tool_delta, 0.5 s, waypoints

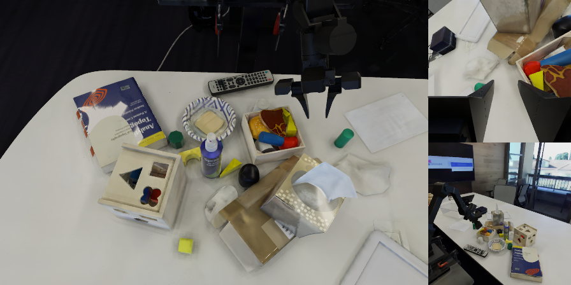R 256 573 370, 18 74 -65, -91 38 18, 38. Camera 693, 0 89 45, 100 0 0

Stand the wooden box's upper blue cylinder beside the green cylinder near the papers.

R511521470491490525502
